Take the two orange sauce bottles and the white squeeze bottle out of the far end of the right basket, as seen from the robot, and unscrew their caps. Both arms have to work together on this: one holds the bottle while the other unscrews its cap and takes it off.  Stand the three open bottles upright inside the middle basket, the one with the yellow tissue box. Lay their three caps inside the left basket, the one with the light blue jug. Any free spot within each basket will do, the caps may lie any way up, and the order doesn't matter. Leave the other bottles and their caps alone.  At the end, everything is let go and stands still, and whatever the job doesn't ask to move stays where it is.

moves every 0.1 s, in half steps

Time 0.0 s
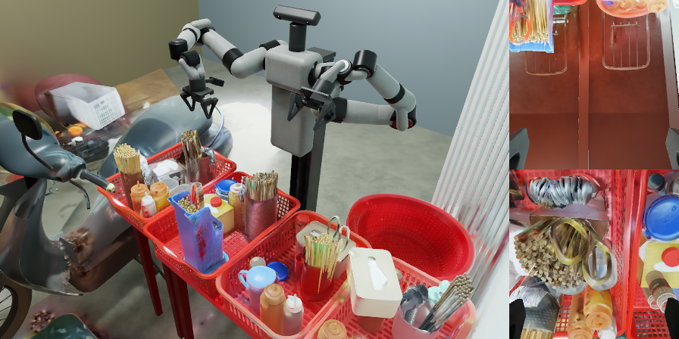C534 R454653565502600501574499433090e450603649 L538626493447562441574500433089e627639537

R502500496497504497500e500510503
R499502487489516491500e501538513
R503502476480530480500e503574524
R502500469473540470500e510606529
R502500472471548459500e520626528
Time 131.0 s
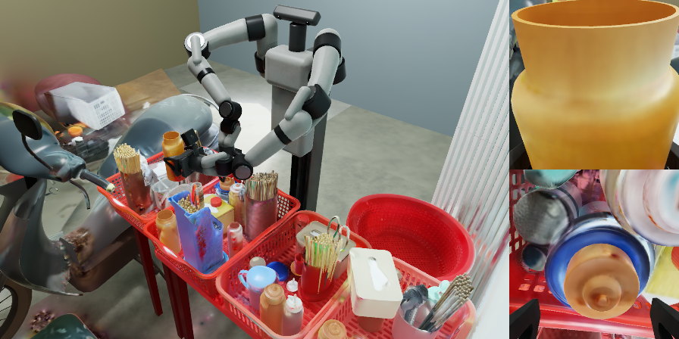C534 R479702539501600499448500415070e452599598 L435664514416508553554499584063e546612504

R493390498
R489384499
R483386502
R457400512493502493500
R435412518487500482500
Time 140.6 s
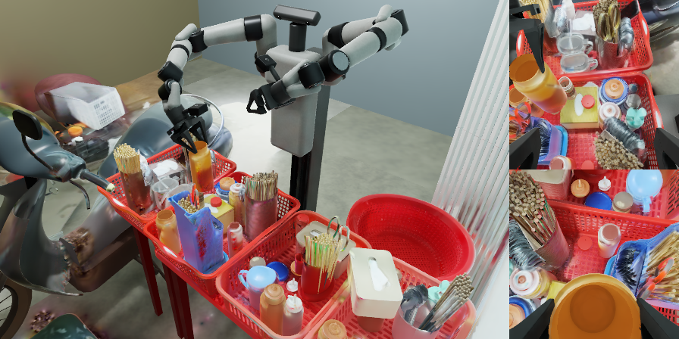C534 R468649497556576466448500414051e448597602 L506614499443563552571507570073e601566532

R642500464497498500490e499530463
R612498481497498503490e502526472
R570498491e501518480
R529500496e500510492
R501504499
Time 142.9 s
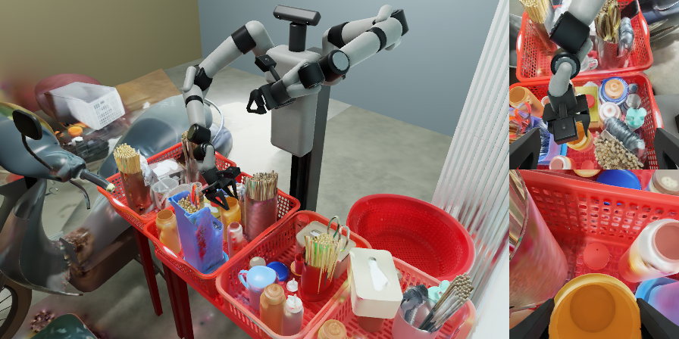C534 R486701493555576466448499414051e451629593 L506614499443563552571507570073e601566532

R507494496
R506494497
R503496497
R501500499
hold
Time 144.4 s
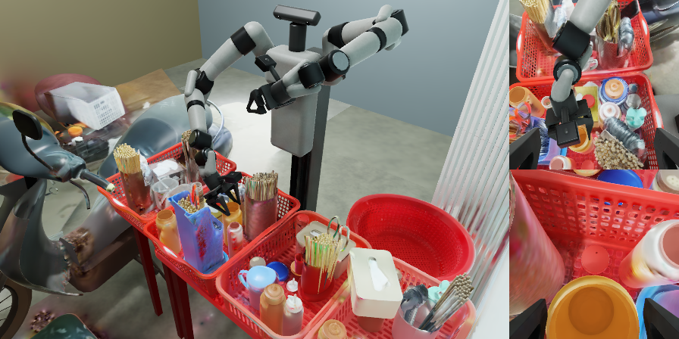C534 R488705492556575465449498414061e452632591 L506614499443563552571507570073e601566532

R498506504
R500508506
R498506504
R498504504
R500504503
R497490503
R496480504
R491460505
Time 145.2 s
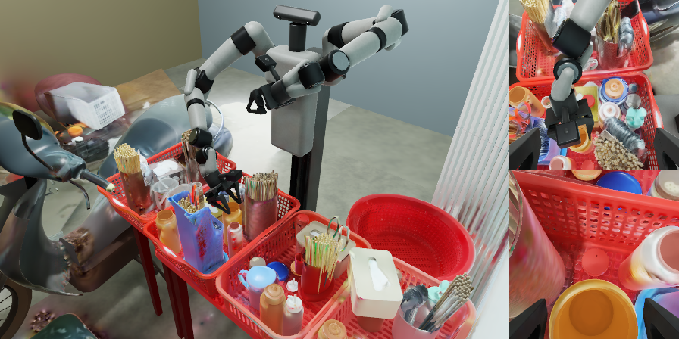C534 R488702492556575465449497414061e451630592 L506614499443563552571506570073e601566532

R485446508
R484424509
R481410509
R454410517
R429418529
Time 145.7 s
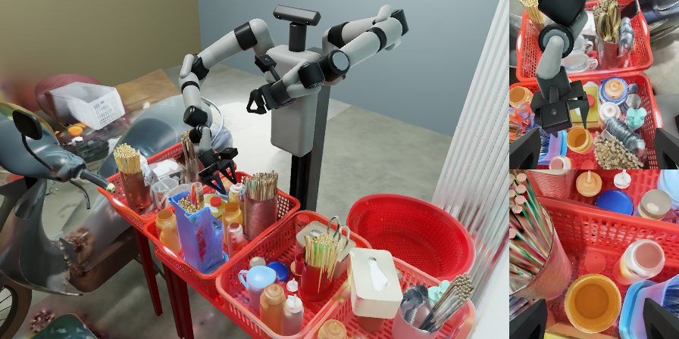C534 R483683495556575465450498414061e448618597 L506614499443563552571506570073e601566532

R411432539504504504500
R410438540505506506500
R427444533512512511500
R436452528519520515500
R442454528522524518500
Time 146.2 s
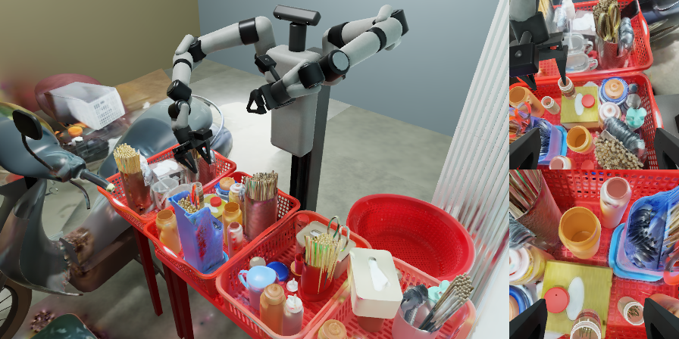C534 R462669503544584467439501421061e446605605 L506614499443563552571506570073e601566532

R445454528522524518500
R443456529522524518529
R439456531522524518529
R439458531523524517516
R438456526523526517500
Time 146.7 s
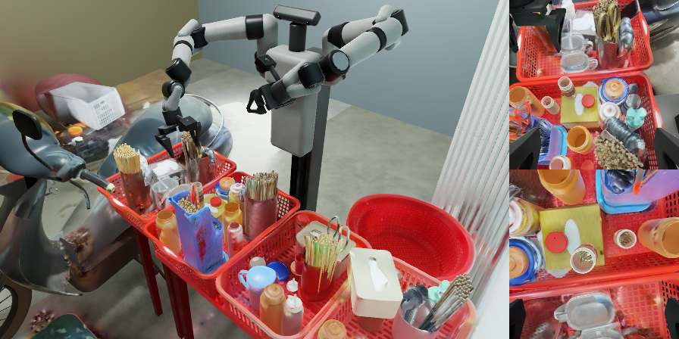C534 R447659511523595478422505437090e450592605 L506614499443563552571506570073e601566532

R441456524522524518500
R448456523520522520500
R452462521518520517500
R458466516515516514500
R468476512512512511500
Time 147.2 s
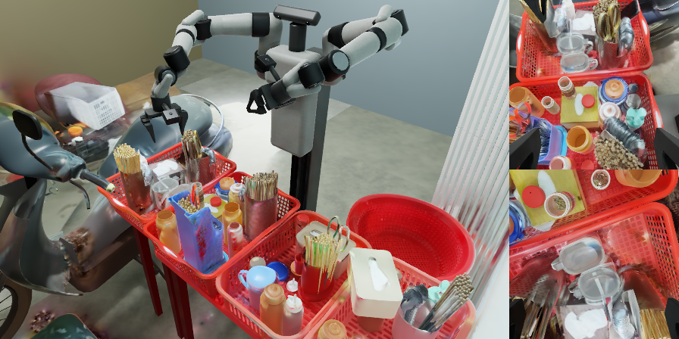C534 R434650516507599491412502452090e454584601 L506614499443563552571506570073e601566532

R477482510509510508500
R490492507505506503500
R496496504
R499500501
hold
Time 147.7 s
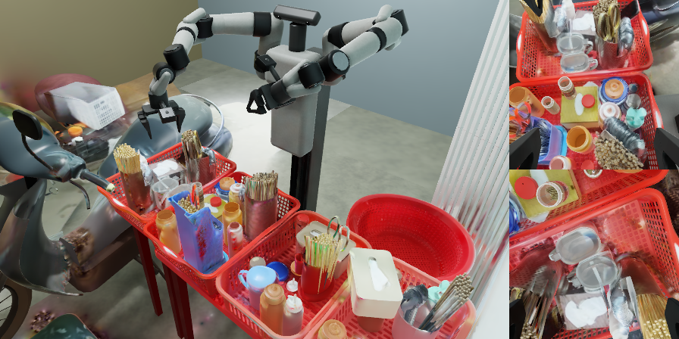C534 R432648517504600494411501455090e456582599 L506614499443563552571506570073e600566531

L493514501500500497500e493500495
L473556503499498487500e473500479
L450612510497494473500e444500459
L435668526497496460500e413508439
L431702551491504454500e389520427
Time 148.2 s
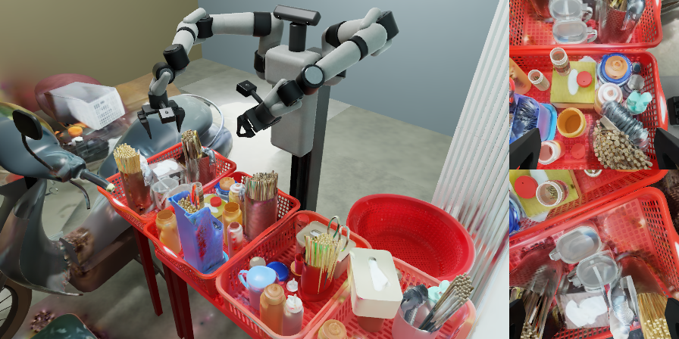C534 R432648517504600494410501455090e456582599 L497638499455576546568496574073e589568524

L435720571484510455500e374538425
L447722593480516459500e369558429
L454706611475522469500e370574439
L458678624474528483500e376584455
L457642629478532493500e391586471
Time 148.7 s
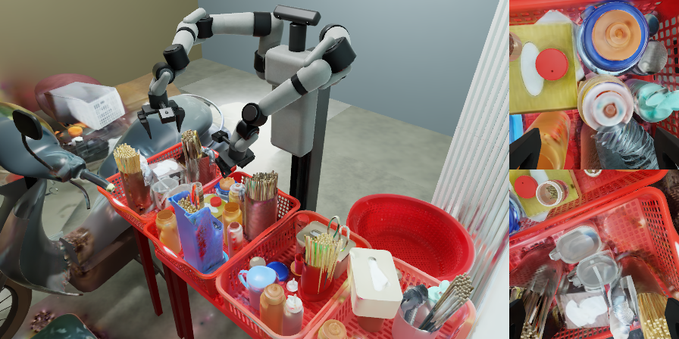C534 R432648517504600494410501456090e456582599 L484687521484594530576493565073e559582510

L459604622482530500500e410580484
L465566601487524506500e432564493
L479536570494514505500e462538499
L491514529498504504500e486516499
L495502507
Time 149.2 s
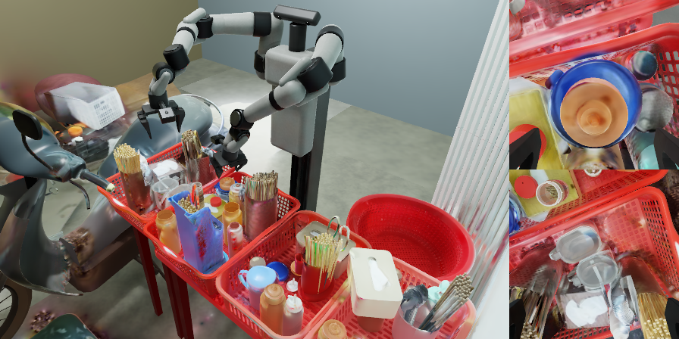C534 R432648517504600494410501456090e456582599 L479700538486596524584499554073e546593508

L497500503
L498500504
L498500504
hold
hold
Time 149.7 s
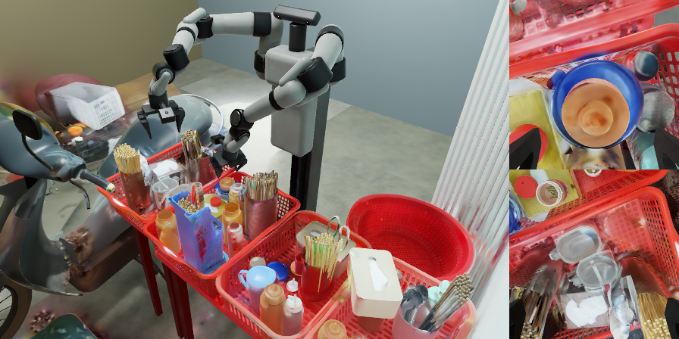C534 R432648517504600494410501456090e456582599 L478700538485596524584500554073e546594508

hold
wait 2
L497516503
L496534504
L497548505
L498550504
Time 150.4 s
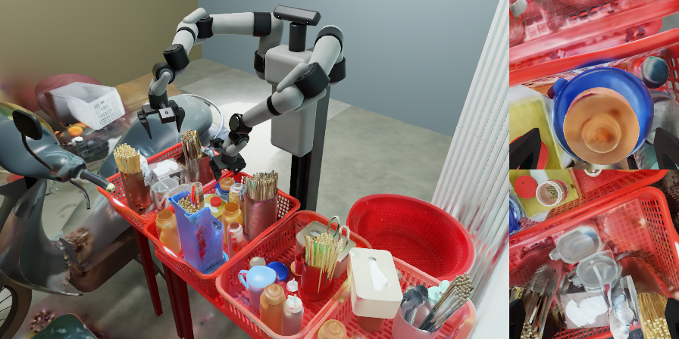C534 R432648517504600494410501456090e456582599 L477705539484596523584501554073e544598507

L503540503
L503528503
L501514501500502500460
L501508499500502500460
L503504497500500497460
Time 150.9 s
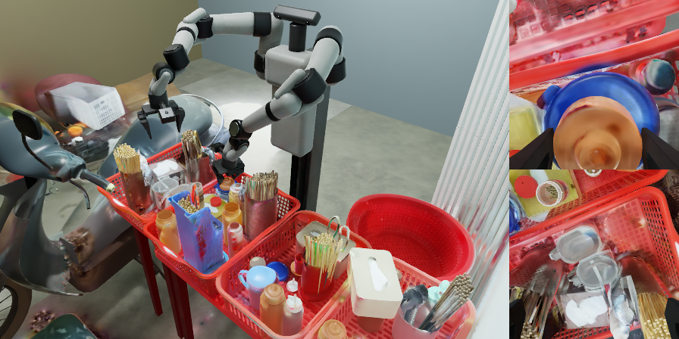C534 R432648517504600494410501456090e456582599 L477710539484596524585501553055e543601507

L503504497500500497460
L501504499499500499460
L501504499500498500460
L503504497
L503504497
L503486500
L501468499
L500438500
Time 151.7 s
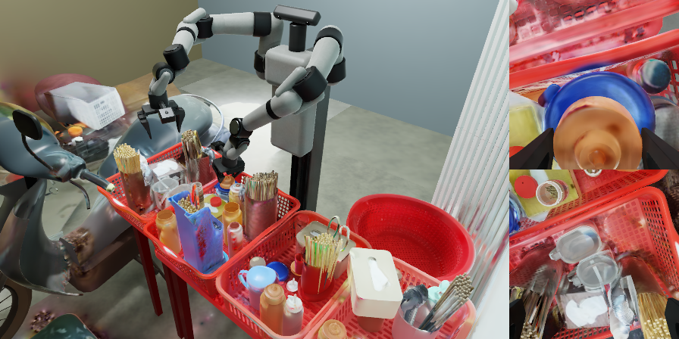C534 R432648517504600494410501456090e456582599 L478707540484596524584500554055e544598507

L500418497
L502398493
L511392485
L523406466502490496490
L534424451502480493490
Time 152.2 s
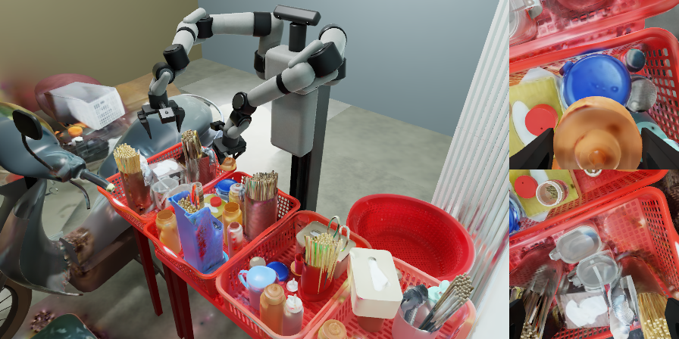C534 R432648517504600494410501456090e456582599 L480684535484596524582499557055e554583510

L541442447503470492490
L539448454506466492490
L539452457508464491490
L536452457506464492490
L536452457506466492490
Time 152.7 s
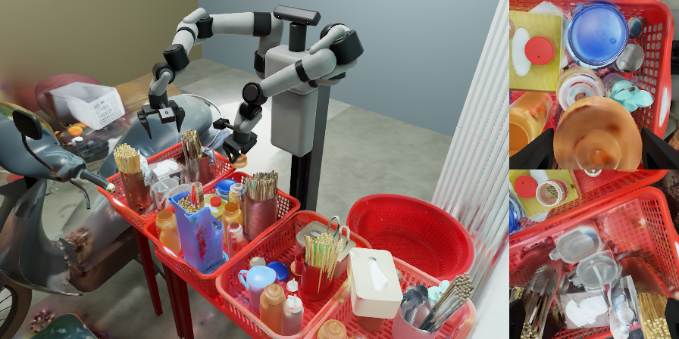C534 R432648517504600494410501456090e456582599 L490673523485596523561490579055e567575512

L538454458509466492490
L535452455509464492490
L537452454506464492490
L534450451505464493490
L534452454507464493490
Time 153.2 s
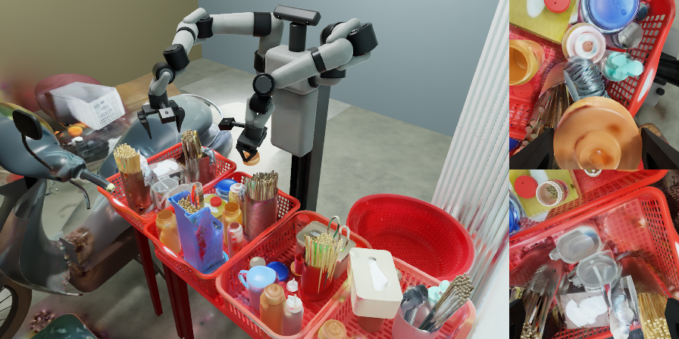C534 R432648517504600494410501456090e456582599 L500663512486596524532481593055e577571515

L535452452507462493490
L537452454506462492490
L534452457507464493490
L531452456507466493490
L532454458507466493490
